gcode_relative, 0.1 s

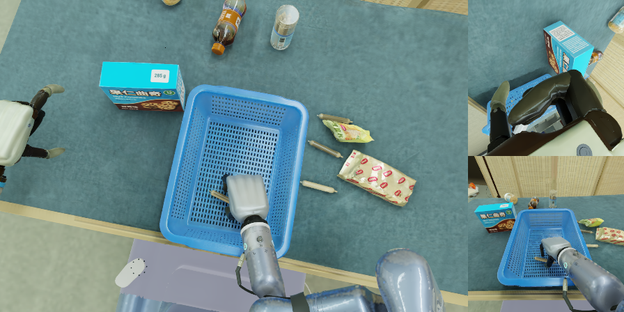R 297 21 13, -21 60 -77, 95 30 -3, 34, tips -30 99 113, -48 126 134, -43 83 84, -52 90 63, -65 85 49. L 360 367 181, 46 -52 -72, 86 4 52, 106, tips 14 67 141, 28 160 148, 27 82 90, 50 87 92, 55 81 62. Camera 223 10 805, 22 2 -97, 21 -98 3

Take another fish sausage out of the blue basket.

T1 G91 G1 X0.0 Y0.0 Z0.0 A0.0 B0.0 C0.0 S38.9
